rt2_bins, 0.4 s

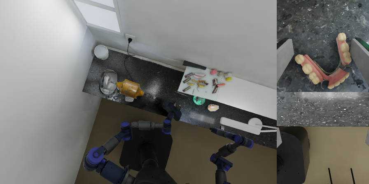R 420 -474 92, 3 1 -100, 0 -100 -1, 90. L 545 -98 30, 56 -32 -77, -50 -87 0, 59. Camera 441 262 1512, 8 2 -100, 28 -96 0

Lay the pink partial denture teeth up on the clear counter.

0 128 128 128 128 128 128 1 128 128 125 128 128 128 102
